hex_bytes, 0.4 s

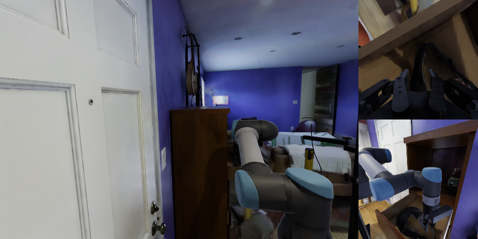R 475 545 1401, 2 100 4, 79 0 -61, 36. Camera 478, 0 12 99, 100 3 0

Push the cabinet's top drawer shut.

80681764880080080093F
